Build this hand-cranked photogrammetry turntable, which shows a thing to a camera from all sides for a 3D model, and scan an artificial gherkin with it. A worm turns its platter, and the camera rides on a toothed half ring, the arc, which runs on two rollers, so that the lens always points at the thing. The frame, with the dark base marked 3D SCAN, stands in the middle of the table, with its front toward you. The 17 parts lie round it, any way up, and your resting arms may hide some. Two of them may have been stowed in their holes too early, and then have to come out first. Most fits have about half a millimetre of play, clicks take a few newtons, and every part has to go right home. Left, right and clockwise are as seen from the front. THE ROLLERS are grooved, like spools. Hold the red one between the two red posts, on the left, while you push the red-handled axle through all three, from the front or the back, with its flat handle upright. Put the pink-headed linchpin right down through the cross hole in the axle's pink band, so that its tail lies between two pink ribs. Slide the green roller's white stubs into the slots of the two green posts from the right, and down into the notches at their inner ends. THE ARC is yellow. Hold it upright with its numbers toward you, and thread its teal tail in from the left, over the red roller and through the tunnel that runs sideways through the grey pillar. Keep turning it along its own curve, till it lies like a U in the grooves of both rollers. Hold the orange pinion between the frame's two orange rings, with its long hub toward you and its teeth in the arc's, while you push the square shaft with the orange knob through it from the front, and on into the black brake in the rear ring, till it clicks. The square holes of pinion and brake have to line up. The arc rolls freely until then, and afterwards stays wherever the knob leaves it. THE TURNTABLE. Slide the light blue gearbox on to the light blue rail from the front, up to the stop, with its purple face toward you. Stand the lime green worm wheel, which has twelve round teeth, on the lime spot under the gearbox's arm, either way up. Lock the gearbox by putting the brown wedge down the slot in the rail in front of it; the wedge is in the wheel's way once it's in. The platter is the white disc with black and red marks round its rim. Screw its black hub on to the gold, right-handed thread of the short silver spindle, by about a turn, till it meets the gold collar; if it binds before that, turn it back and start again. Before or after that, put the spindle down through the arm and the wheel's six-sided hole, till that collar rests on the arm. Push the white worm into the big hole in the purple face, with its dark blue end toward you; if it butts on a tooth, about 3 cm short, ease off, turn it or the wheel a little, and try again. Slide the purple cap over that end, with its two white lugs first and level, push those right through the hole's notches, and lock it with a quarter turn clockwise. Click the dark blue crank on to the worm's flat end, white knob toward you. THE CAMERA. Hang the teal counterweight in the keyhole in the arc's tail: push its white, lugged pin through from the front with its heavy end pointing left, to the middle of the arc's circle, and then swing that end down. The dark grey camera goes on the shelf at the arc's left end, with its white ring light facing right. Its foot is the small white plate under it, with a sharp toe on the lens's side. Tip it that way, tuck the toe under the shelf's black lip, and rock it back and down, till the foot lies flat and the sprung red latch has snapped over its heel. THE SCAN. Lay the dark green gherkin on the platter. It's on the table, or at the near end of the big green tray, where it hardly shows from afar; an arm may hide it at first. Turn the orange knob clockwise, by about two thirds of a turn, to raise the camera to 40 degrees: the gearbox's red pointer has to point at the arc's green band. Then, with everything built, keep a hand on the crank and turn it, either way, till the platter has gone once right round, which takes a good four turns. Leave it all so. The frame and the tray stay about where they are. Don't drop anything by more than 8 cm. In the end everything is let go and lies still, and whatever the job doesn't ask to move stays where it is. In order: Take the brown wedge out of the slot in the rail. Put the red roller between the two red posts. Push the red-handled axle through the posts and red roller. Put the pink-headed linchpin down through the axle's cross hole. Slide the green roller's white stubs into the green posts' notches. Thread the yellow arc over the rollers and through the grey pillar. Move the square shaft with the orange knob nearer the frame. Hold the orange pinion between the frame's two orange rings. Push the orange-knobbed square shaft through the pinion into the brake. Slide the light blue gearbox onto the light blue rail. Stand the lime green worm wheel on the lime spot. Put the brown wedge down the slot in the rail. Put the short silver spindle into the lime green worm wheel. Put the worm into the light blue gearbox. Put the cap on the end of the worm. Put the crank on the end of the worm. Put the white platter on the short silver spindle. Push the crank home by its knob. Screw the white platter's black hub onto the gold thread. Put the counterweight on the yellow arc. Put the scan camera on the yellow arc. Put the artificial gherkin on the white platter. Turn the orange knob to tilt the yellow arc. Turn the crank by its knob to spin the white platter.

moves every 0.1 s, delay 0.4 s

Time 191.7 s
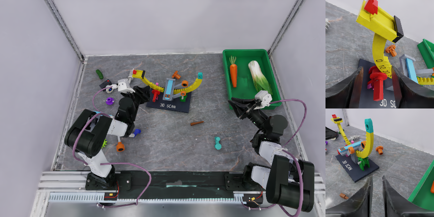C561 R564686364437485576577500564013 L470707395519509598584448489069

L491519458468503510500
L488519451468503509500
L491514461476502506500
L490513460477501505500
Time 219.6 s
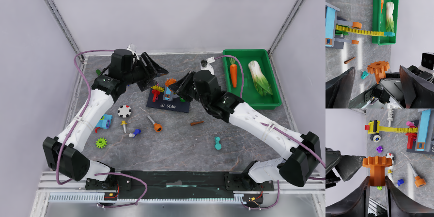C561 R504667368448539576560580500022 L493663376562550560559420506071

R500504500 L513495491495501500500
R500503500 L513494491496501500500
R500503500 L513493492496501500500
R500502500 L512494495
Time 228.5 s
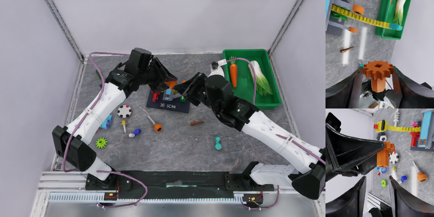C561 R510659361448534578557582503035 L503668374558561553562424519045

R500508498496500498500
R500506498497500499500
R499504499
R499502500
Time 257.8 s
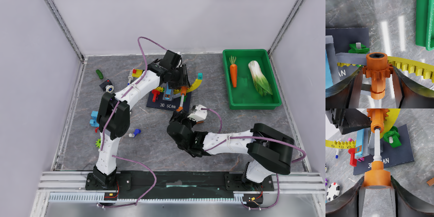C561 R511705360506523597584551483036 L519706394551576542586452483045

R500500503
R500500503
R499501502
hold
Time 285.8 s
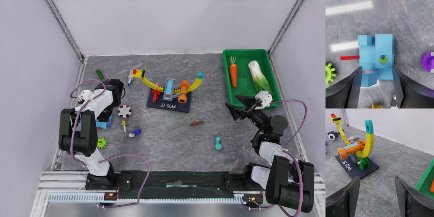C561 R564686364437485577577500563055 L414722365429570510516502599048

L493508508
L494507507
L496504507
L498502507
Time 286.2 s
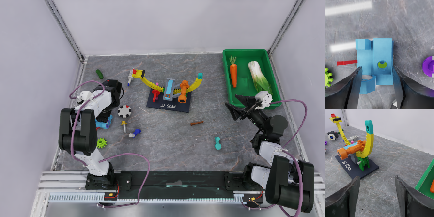C561 R564686364437485577577500563055 L412724366429570510516502599048

L499501507
L499501506
L499501506
L500501505
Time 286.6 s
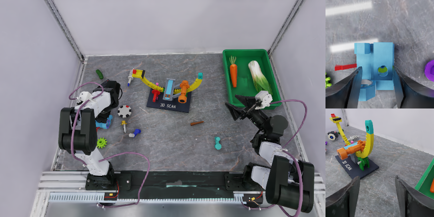C561 R564686364437485577577500563055 L411726366429570510516502599048

L501501504
L502501502
L502500502
hold
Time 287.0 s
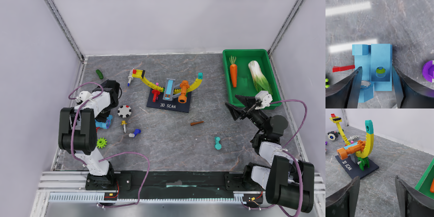C561 R564686364437485577577500563055 L410726367429570511516501599048

hold
L500499500500500500465
L500499500500500500465
L500499500500500500475
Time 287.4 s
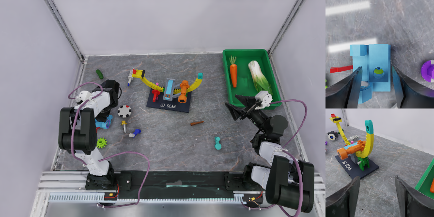C561 R564686364437485577577500563055 L410726368430571512517501599048

L500499500500500501486
L500499500499500501486
L500499500500500500486
hold
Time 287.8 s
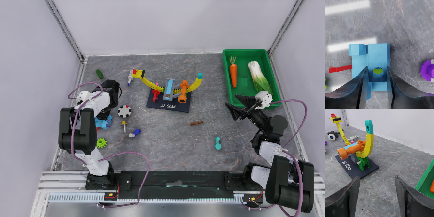C561 R564686364437485577577500563055 L411726368430571512517500599028

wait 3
L500487500
L500474500
L513463504500507500490
L526455508502514500490
L539454508502521499490
L549455508503525499490
L548460506502526499490
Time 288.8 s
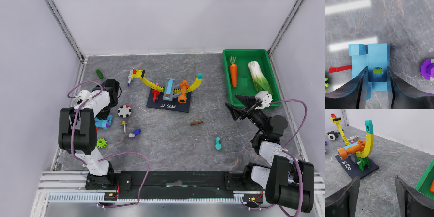C561 R565686364437485577577500563055 L411723368431571511517502599028

L546465504502525499490
L533473501501519499490
L534474501502519499490
L537474501503520499490
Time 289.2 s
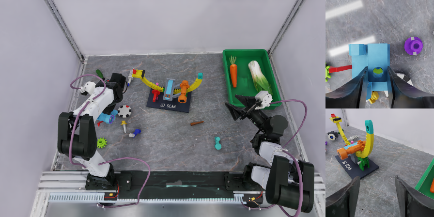C561 R565686364437485577577500563055 L424713371436572526538501592028

L532476502504517499490
L538475502504520498490
L539475502505520498490
L532477502505517498490
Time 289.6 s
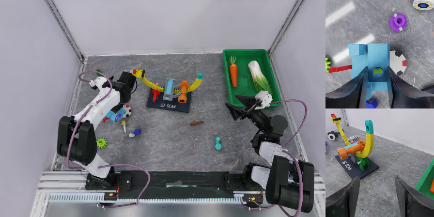C561 R565686364437485577577500563055 L434709371442573535555503583028

L538477501505519497490
L542477501506521497490
L535478503506517497490
L541478502507519496490
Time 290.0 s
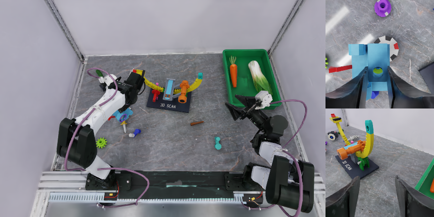C561 R565686364437485577577500563055 L445706370450574545570504571028

L543478503507521495490
L536479505507517495490
L542479503508520494490
L546479503508521494490
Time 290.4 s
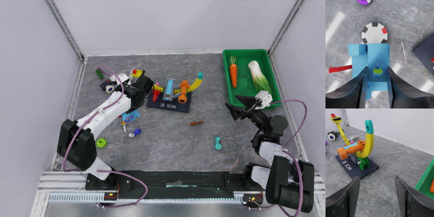C561 R565686364437485577577500563055 L455705368459575551582506557028

L553480501508525494490
L557482500508527494490
L556483501508528493490
L554485503508527493490
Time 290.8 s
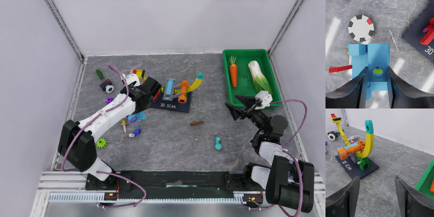C561 R565686364437485577577500563055 L463704367468576557590506542028

L541486504507520494490
L539489505507520494490
L537492506507520495490
L536493506507519495490
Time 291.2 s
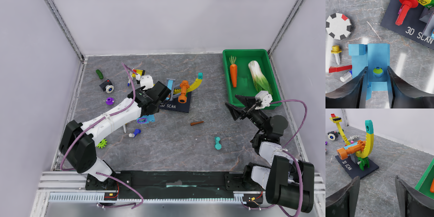C561 R565686364437485577577500563055 L477703364485576563598505518028

L534496508507519495490
L530498510506517496490
L527499511506516496490
L525498511506514496490
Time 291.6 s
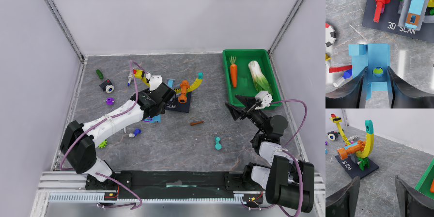C561 R565686364437485577577500563055 L485702365497575566600503501028

L521496512506510495490
L518494513506507495490
L517493514506505494490
L515491516506503494490
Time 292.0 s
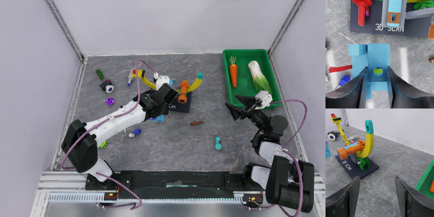C561 R565686364437485577577500563055 L490704366505575566599504487028

L514489515506502494490
L513488514506501493490
L513485512506501493490
L513483512507501492490
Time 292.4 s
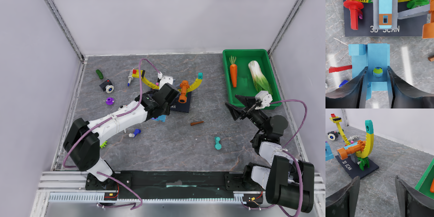C561 R565686364437485577577500563055 L492705367508575566598505482028

L513483512507501492490
L513483512507501492490
L512483511506501492490
L510485509505501494490
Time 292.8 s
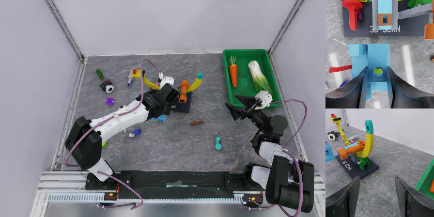C561 R565686364437485577577500563055 L492707367508576565598506481028

L507488507504500495490
L504492503503500497490
L501496501
L499498499
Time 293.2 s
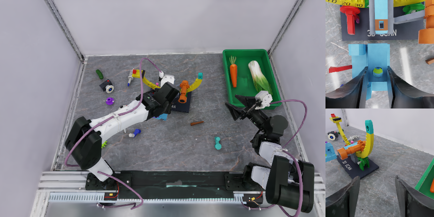C561 R565686364437485577577500563055 L494704369511573567598503481028

L498499498
L498499498
L498499498
L498500498
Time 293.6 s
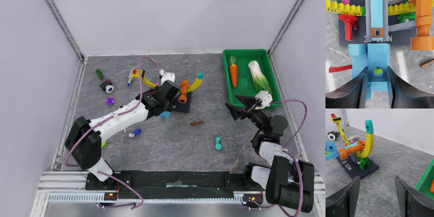C561 R565686364437485577577500563055 L495703371513571569598500480028

L498501498
L498503498
L499504498
L499504498
L499504498
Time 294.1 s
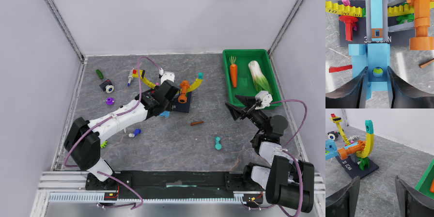C561 R565686364437485577577500563055 L495702371514570570598500480028

L499504498
L499503499
L499502499
L499502499
L499502499
L500502500
L500501502
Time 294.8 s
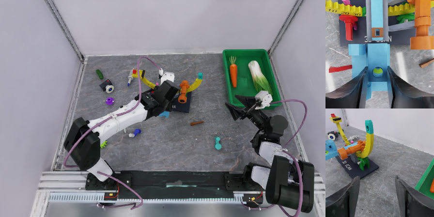C561 R565686364437485577577500563055 L495702370514570570598500480028

L501500503
L501500503
L501500504
L502500505
L502500505
L502500505
L502500505
L502500505
L502500505
L501500505
L501501503
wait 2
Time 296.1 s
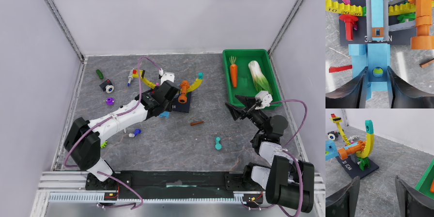C561 R565686364437485577577500563055 L495702371514571569598500481028

hold
L501499501
L501499501
L501500502
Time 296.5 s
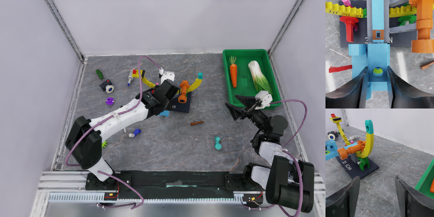C561 R565686364437485577577500563055 L495703372513571569598501481028

L501501502
L500501503
L500500504
L500499503
L501499502
hold
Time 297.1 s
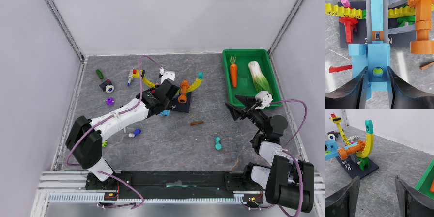C561 R565686364437485577577500563055 L496703372513571569598501481028

hold
hold
L501500502
L501500503
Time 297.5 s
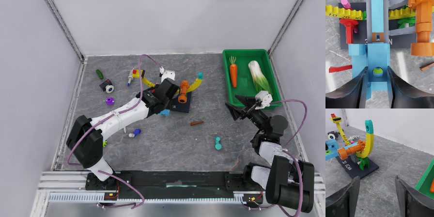C561 R565686364437485577577500563055 L496703373513571569598501481028

L501500504
L500500504
L501500505
L501500507
L502499508
L501499508
L502500508
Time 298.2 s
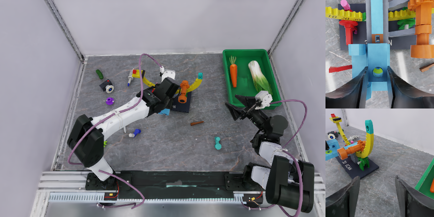C561 R565686364437485577577500563055 L496703374513571569598501481028

L502499509
L502499509
L501499509
L501499509501500499490
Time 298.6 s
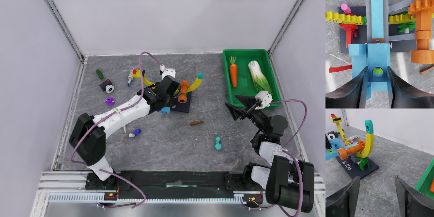C561 R565686364437485577577500563055 L496703376513571569598501481028

L501499509
L502499510
L502499511
L502499511
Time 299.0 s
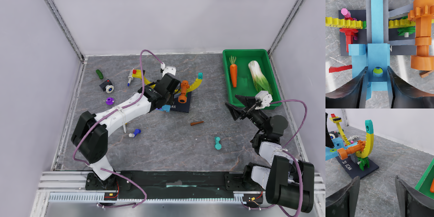C561 R565686364437485577577500563055 L497703378513571569598500481028

L502499511
L502499511
L502499510
L502499510
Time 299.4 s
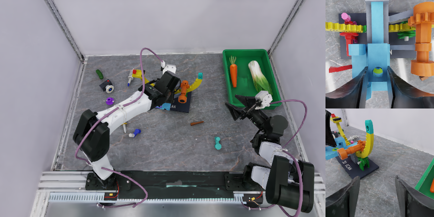C561 R565686364437485577577500563055 L497703381513571569598500481028

L502499511
L502499510
L502499510
L502499510
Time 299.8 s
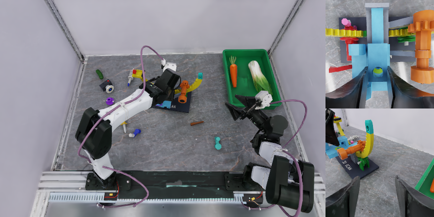C561 R565686364437485577577500563055 L498703384513571569598500481028

L502499510
L502499510
L502499510
L501499509
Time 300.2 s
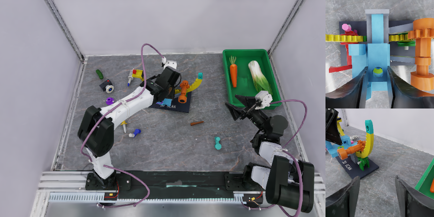C561 R565686364437485577577500563055 L498703386513571569598500481028

L501499509
L501499508
L501499508
L501499508
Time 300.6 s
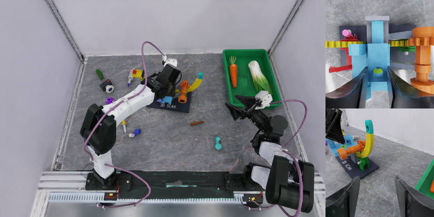C561 R565686364437485577577500563055 L499703389513571569598500481028

L501498509
L501498508
L501498508
L501499508
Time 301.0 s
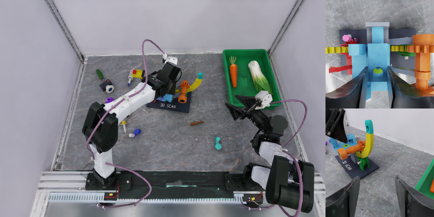C561 R565686364437485577577500563055 L499703392514571569598500481028

L501498507
L501498508
L501498508
L501498507
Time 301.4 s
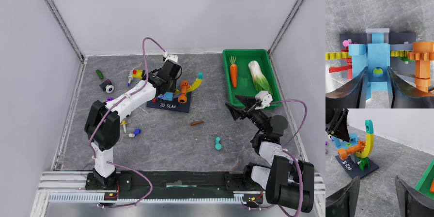C561 R565686364437485577577500563055 L500703395514571570598500481028

L501498508
L501498507
L501498507
L500498505
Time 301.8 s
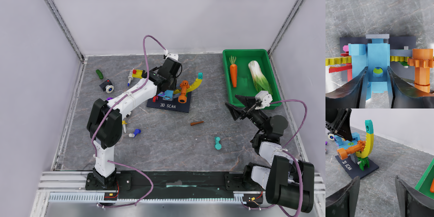C561 R565686364437485577577500563055 L500703397514571570598500481028

L500499502
L500498501
L500498502
L500498502
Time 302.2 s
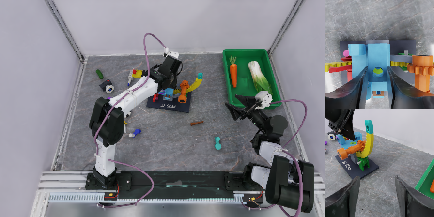C561 R565686364437485577577500563055 L501703399513571569598500481028

L500498501
L500498501
L500498501
L500498501
L500499501
L500498501
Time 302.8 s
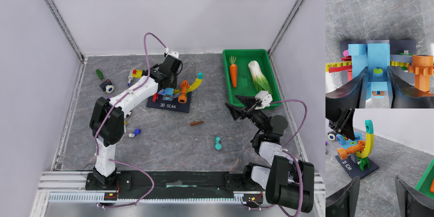C561 R565686364437485577577500563055 L501703399514571569598500481028

L500498501
hold
hold
L500498501
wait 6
L500500500
hold
hold
hold
L500500500500500500516
L500500500500500500516
L500500500500500500514
L500503495
L500505492497500502500
L500505492497500502500
L500505492497500502500
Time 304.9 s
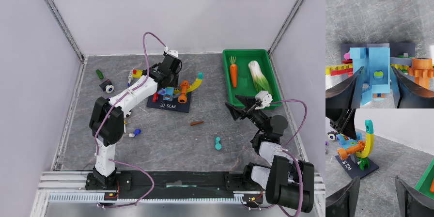C561 R565686364437485577577500563055 L501701401514569571598499481043

L499505493497500502500
L498504494497500502500
L499503496
L500501498
hold
